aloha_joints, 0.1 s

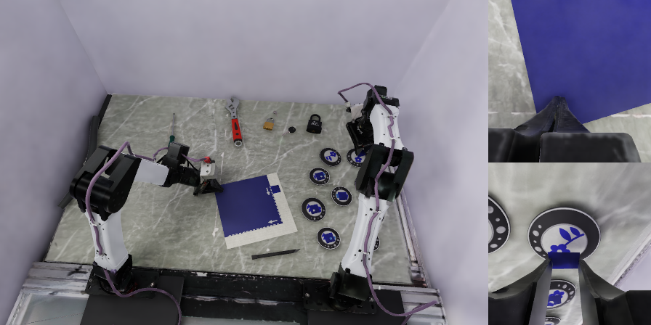R joints -12 144 132 -67 1 -30, 492 -429 53, 20 -6 -98, 31 -94 12, 28. L joints -18 114 50 10 60 50, 319 61 20, 2 -92 -40, -100 -2 0, 0. Camera -133 -42 920, 53 3 -85, 6 -100 1
[-0.309, 1.985, 0.869, 0.168, 1.046, 0.876, 0.00, -0.208, 2.513, 2.311, -1.164, 0.015, -0.532, 0.32]

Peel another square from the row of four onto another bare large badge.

[-0.305, 2.004, 0.859, 0.116, 0.988, 0.879, 0.00, -0.205, 2.509, 2.309, -1.158, 0.023, -0.528, 0.00]
